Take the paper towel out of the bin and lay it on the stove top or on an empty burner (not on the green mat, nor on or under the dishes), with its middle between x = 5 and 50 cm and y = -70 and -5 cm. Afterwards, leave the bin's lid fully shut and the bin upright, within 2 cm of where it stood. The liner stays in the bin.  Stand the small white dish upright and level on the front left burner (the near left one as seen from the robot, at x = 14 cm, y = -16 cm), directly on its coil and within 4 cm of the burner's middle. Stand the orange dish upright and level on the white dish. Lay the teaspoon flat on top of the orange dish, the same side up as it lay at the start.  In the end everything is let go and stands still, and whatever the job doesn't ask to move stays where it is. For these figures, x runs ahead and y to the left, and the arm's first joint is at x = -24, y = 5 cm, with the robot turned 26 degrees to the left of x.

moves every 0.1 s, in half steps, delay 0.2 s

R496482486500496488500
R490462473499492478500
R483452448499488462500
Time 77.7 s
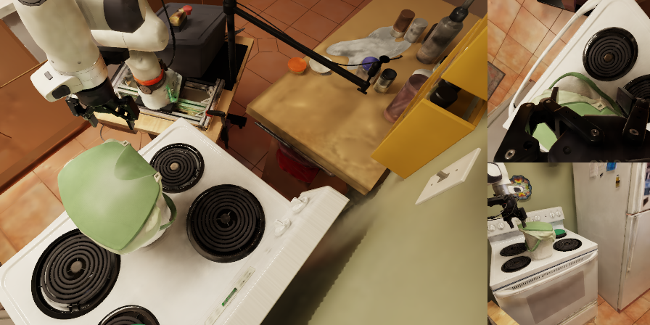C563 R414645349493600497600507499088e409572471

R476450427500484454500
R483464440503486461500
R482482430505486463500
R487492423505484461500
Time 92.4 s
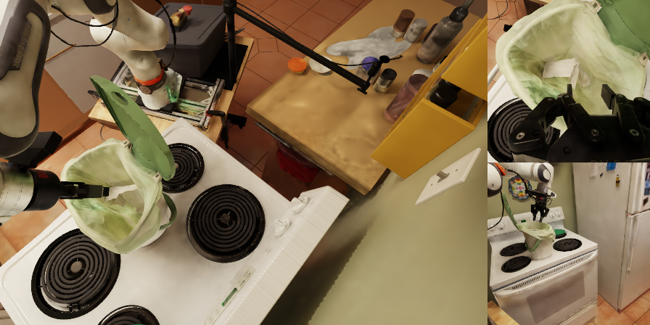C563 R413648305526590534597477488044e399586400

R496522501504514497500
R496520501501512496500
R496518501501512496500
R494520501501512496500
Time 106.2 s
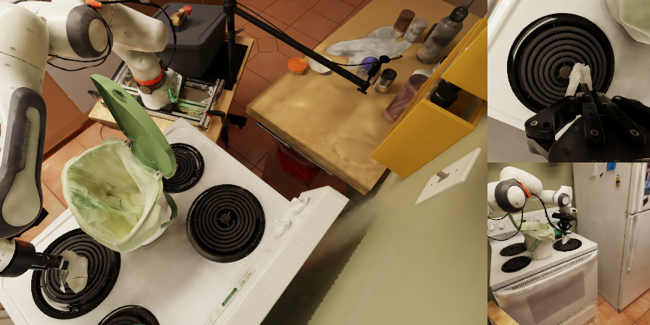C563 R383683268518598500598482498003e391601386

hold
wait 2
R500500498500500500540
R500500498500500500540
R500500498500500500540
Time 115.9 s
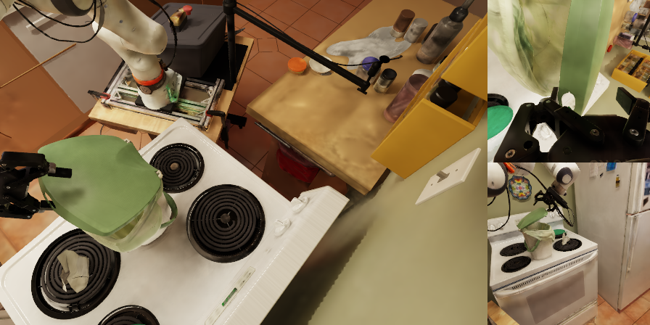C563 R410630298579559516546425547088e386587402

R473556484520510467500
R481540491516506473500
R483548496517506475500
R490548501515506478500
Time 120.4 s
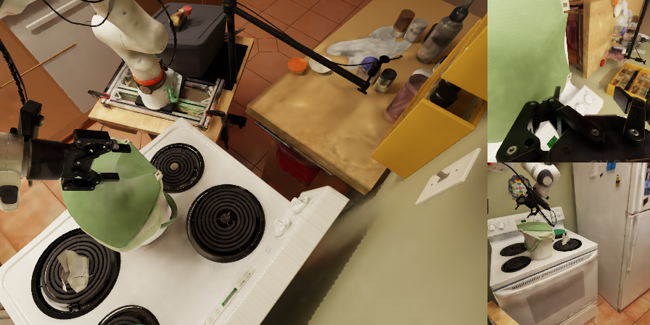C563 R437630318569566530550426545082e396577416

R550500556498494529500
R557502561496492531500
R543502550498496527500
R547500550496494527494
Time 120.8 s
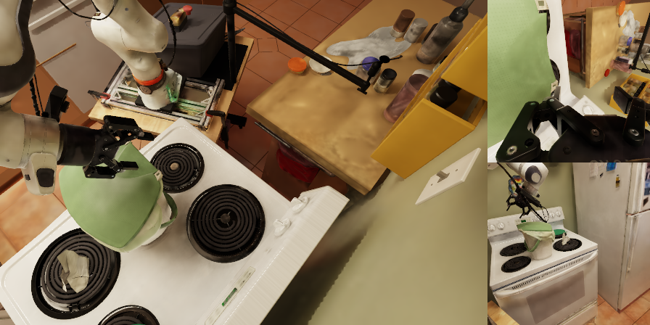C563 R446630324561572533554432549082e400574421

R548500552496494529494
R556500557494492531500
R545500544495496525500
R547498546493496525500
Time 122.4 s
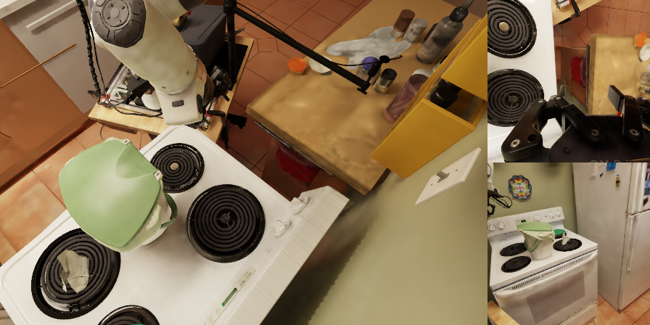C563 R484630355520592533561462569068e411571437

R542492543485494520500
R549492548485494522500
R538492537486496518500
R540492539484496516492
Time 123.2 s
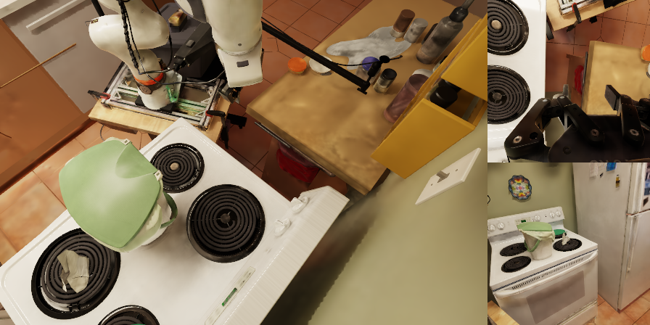C563 R500631372503597525557478579060e414571441

R542490543484494512495
R549490550482494513495
R539490537483496510500
R540490541483496510495
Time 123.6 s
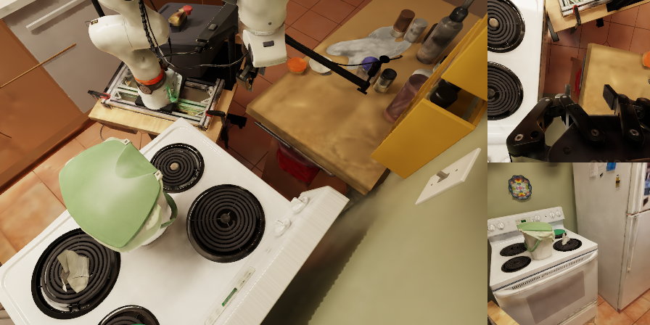C563 R507632381496598519553486583055e416571443

R542492543483494510495
R548492552483494510494
R542492539485496508500
R544492542485496506493
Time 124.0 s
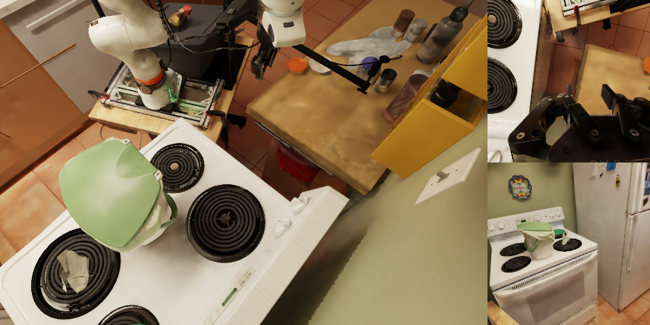C563 R512632389492599513549493587050e417571444

R547494544485494506493
R552496553483494506494
R542494541486496504500
R545494544486496504494
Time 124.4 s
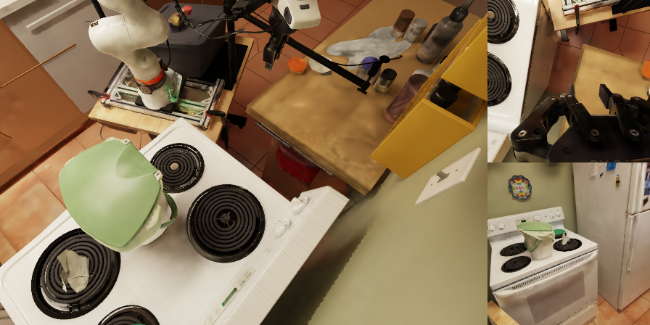C563 R519633400487599505544501590043e418571445

R547492546484494504494
R554494555482494504494
R546492542486496502500
R547492544486496502494
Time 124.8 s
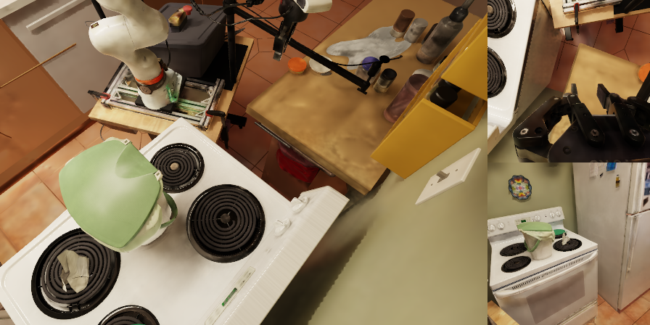C563 R525635410485599498538508592037e420571445

R549492546486496502494
R556494555484494502495
R544492542488496502500
R543492545488496504495
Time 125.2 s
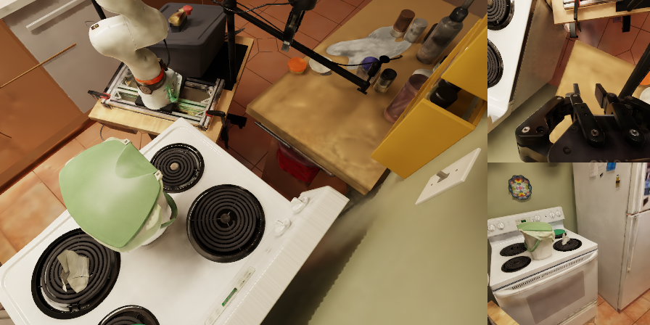C563 R531636419484598490533515593031e423572443

R540490539488498504495
R540490541488498504500
R535490533492500503500
R532490526492502503500
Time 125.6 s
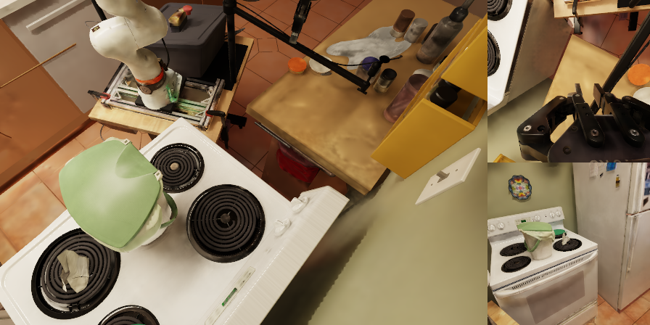C563 R537637428485597483527521594025e427574440

R527490516494502503500
R524488513494504503500
R521488509494504501500
R519488505494504501500
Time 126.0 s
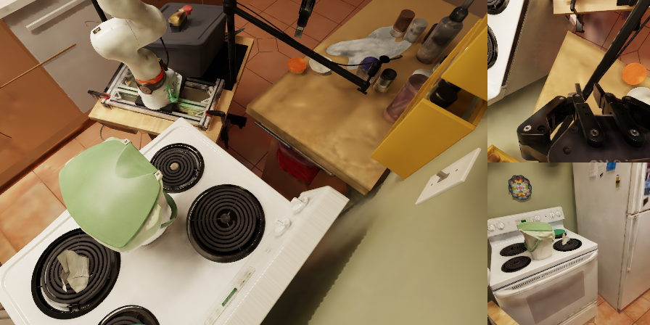C563 R540637434484597480524523594025e432576438

R515488504494506501500
R513486504494506503500
R513486504492506503500
R512486500494506501500
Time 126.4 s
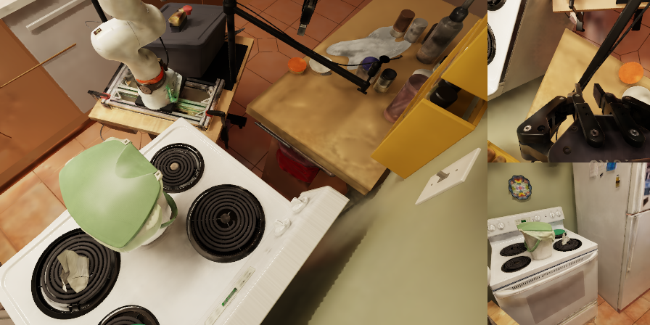C563 R542638437485596478522525594025e434577437

R511488494494506501500
R507488489496508501500
R506486485496508501500
R504486485496508501500
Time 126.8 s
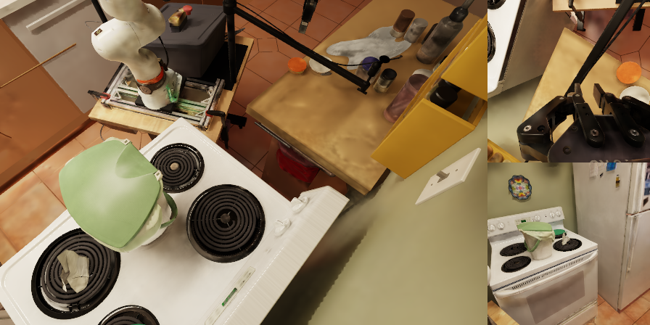C563 R544638439485596477521526594025e436578436

R504486485496508501500
R503488490496506501500
R503492494
R502496498
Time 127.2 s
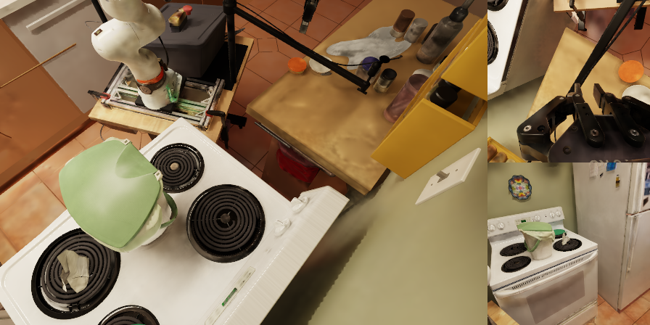C563 R544637437484596476523527594025e437578436

hold
hold
hold
hold
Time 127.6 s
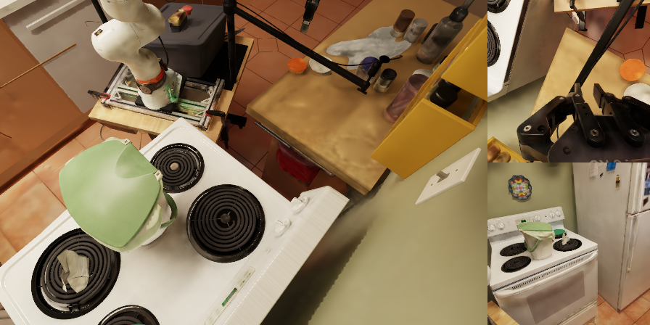C563 R544636437484596476524527593025e438579435

hold
R516518514494494501500
R536536527490488501500
R534536530492488501500
R544546538492488503500
R552550537490486503500
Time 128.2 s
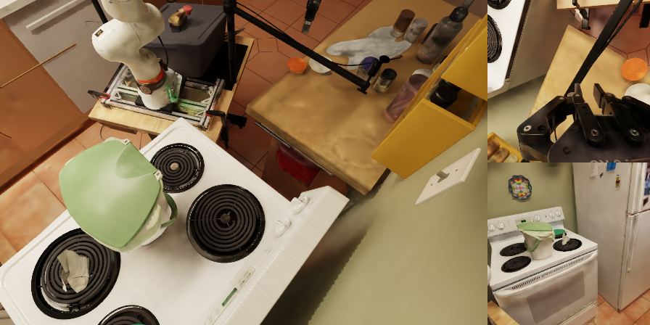C563 R547639439484594471520532593025e441581436

R547542530492488501500
R550548539492486501500
R554552541490486501500
R550544537492486501500
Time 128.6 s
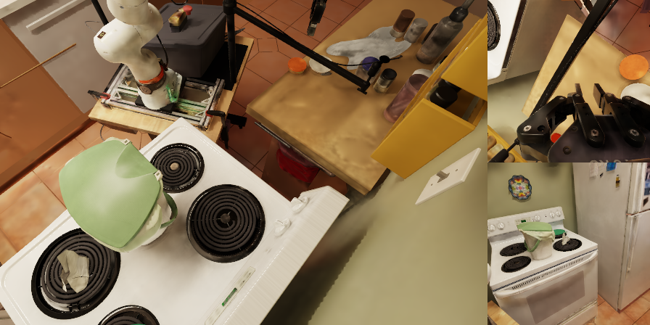C563 R553646445486592464513538592025e448585437

R550550543492486501500
R551554545492484501500
R544548540492486499500
R545554546494486499500
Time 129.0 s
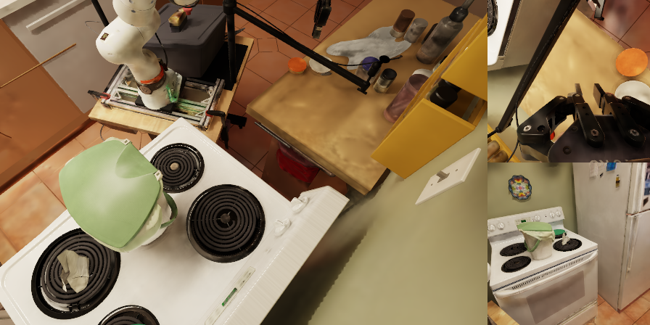C563 R560653451489590457506543590025e455591440

R545558550494484499500
R541550545497486496500
R541556549497484496500
R541560551499482494500
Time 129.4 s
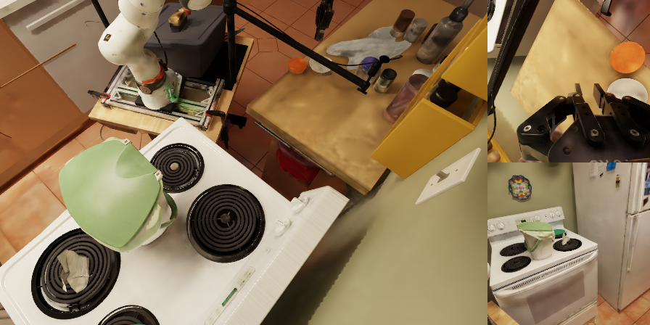C563 R565662458492587452499548587025e461596443

R536552543499484494500
R533558550501484494500
R530562554501484494500
R525554547503486494500
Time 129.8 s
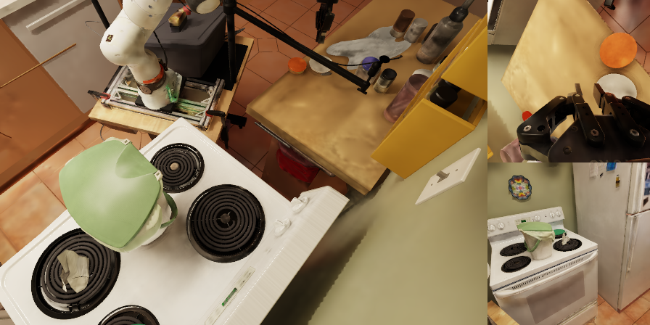C563 R569669464496586450493550586025e465599446

R521560550503484494500
R520564554503482494500
R514556544501484496500
R513558547501484496500
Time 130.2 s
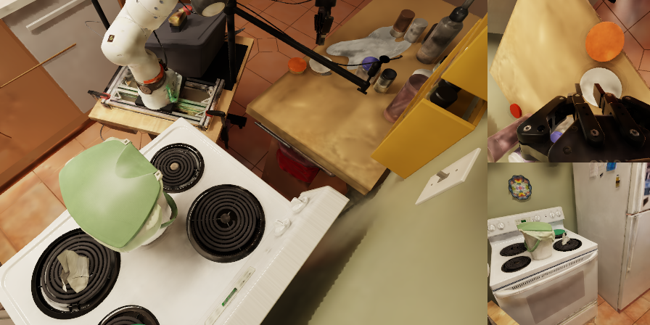C563 R572679473502586450488550586025e468603449

R512554545503486494500
R512550543503486494500
R510540531503488495500
R508532525503490495500
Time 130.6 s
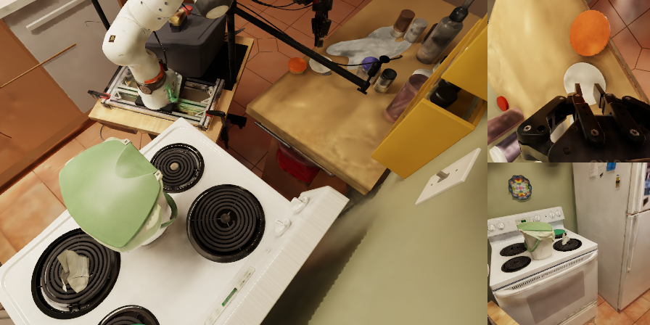C563 R574687480506586450483550585025e470606451

R509528523503492495500
R507524521503492495500
R507522519503492495500
R506520517503492495500
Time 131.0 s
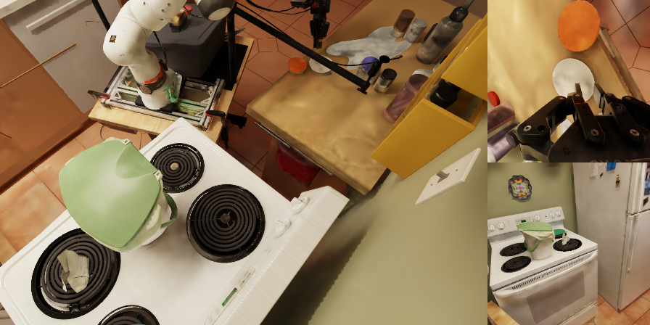C563 R575691484508586450480550584025e471608452

R506520515503494495500
R504518514503494495500
R504518516503494495500
R504514512502494498500
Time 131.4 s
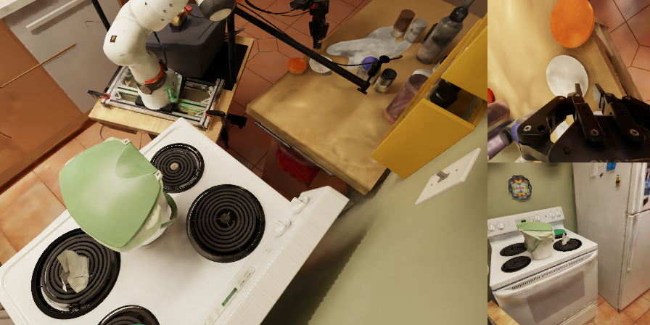C563 R575693486510586451479550584025e471609453

R503510508
R503506506
R503504504
R504502501
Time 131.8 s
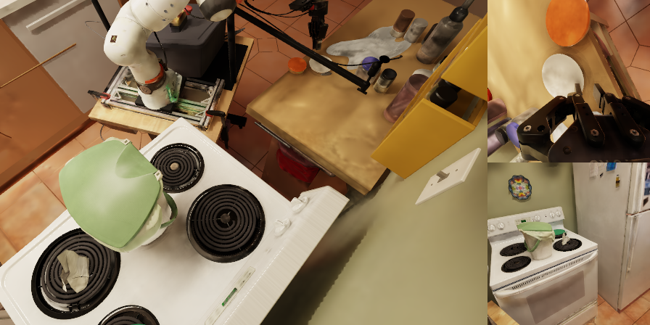C563 R575695487511586450478551583025e472610453

hold
hold
hold
R496498499
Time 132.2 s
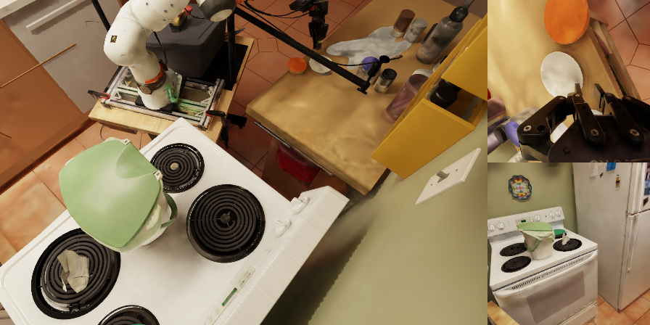C563 R576696488512586451477550583025e472610453

R495498497
R495496497
R497494496
R498494498
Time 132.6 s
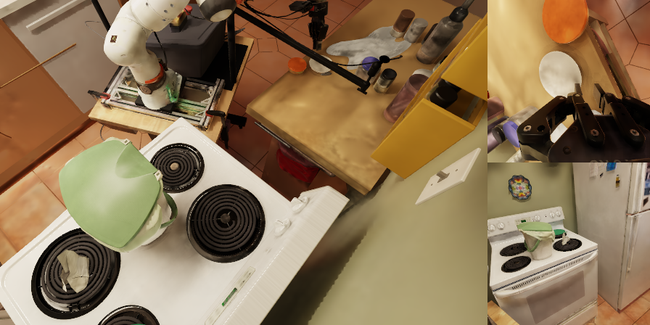C563 R576696488512587452477550584025e472610453

R498494500
R496498501
hold
hold
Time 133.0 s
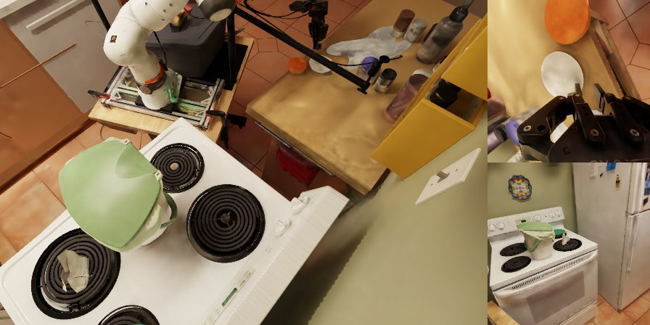C563 R576695487513586451477550583025e471609453

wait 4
R501512496
R505520491
R506528487
R507524489
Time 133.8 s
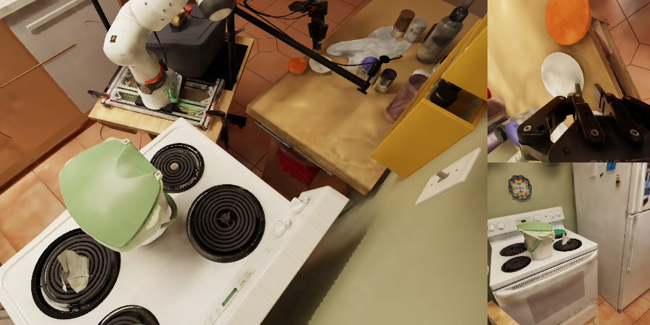C563 R576696487513586451477550583025e471609452

R507526489
R509526491
R509528493
R511528492
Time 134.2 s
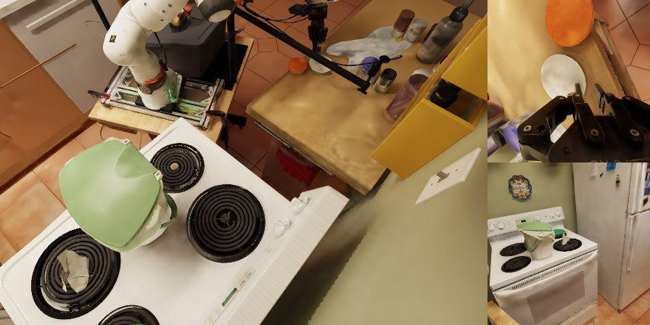C563 R576698485512587452477550583025e472609451

R511528490
R511526492
R511520494
R512516496
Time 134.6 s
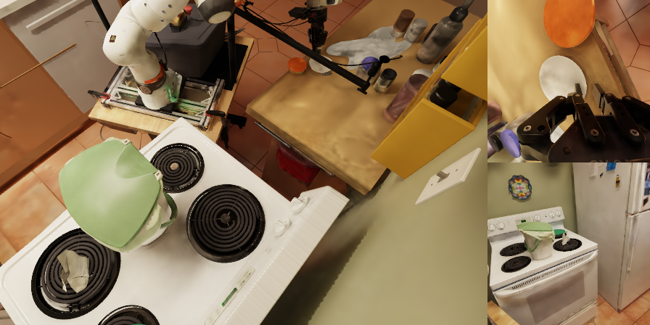C563 R576701483512587452476549584025e472610451

R510512499
R510512501
R510512501
R510510501
R510508501
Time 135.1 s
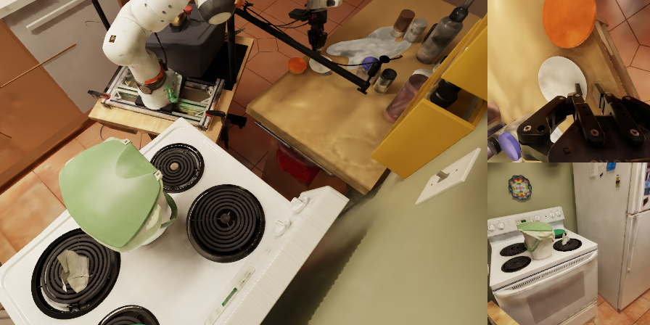C563 R576702483512587452476549584025e472610450

R508502501
R506498503
R506498503
R505498503
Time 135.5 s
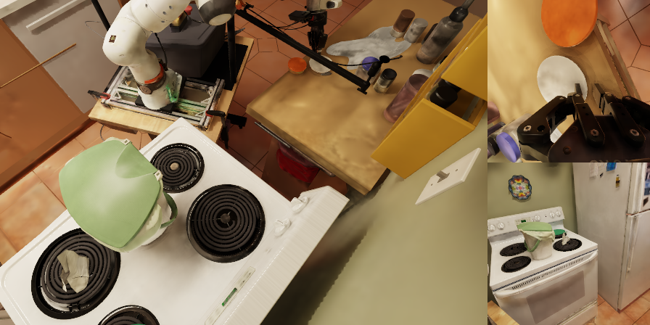C563 R576703483512587452476550583025e472611450

R505500503
hold
hold
hold
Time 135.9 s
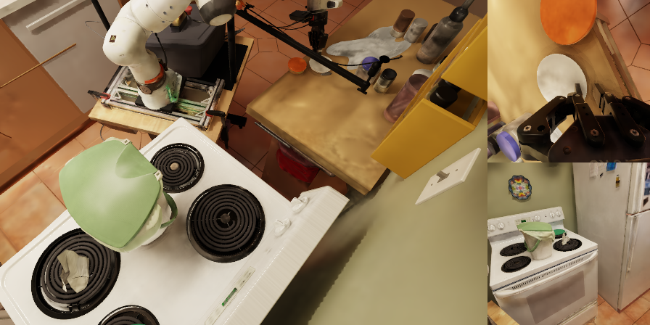C563 R577703483513587452477550584025e473611451

hold
R498498498
R498498498
R496498499500500500475
R496498499500500500475
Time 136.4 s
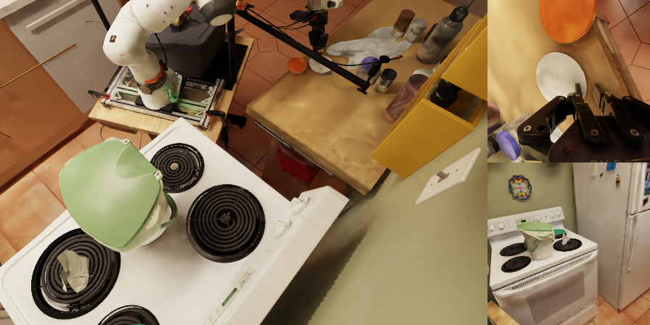C563 R577703483513587452477550584025e473612451

R496498499500500500477
R496498499500500500486
R496500499500500500493
R496500499500500500494
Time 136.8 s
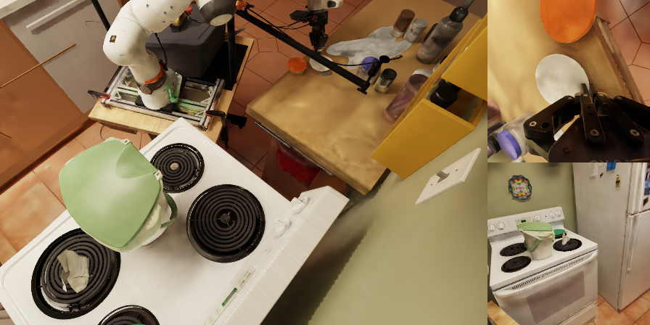C563 R578703483513587452477550584007e473612451

R496500499500500500494
R496500499
R496500499
R496500499
R496500499
R498468498
R501436496
R502404488
R503378479500502502494
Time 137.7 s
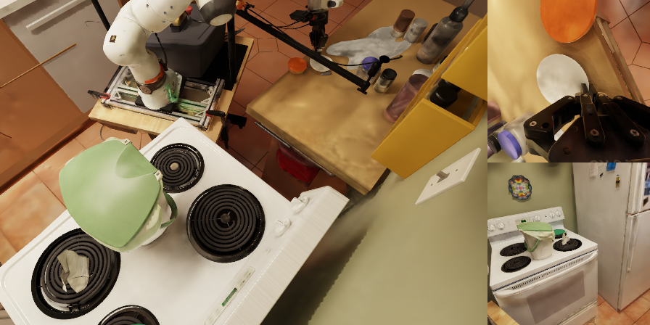C563 R578701483513586451478550583006e472610451

R501370464
R499372452503504506494
R498382442505504505494
R497390438505504505494
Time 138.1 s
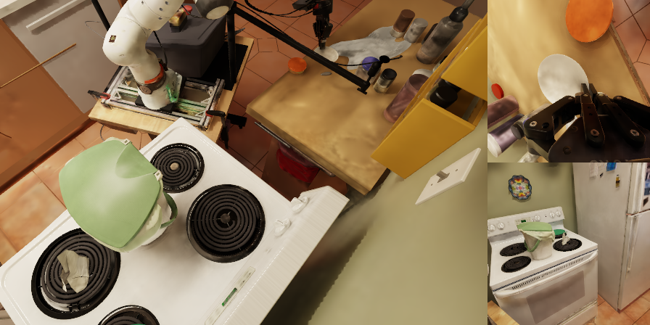C563 R578685479514585449481552583006e469605450

R495396438505504505494
R494396440505504505494
R494396442505504505494
R494394442505504505494
